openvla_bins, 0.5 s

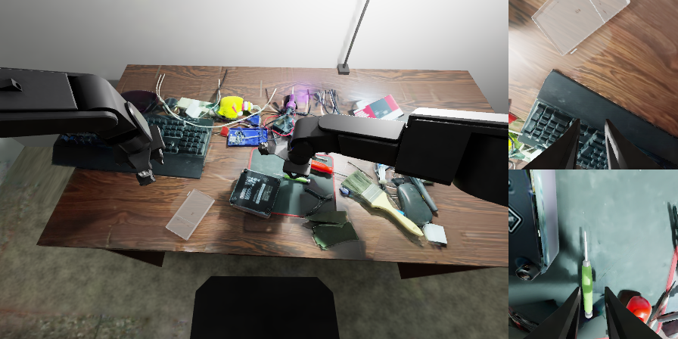R 115 8 655, 0 49 87, 25 -84 47, 24. L -248 -17 564, 4 44 90, -91 39 -15, 25. Base. Camera 603, -1 -49 -87

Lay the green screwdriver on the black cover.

129 130 134 128 128 128 64 128 128 128 128 128 128 66 128 128 128
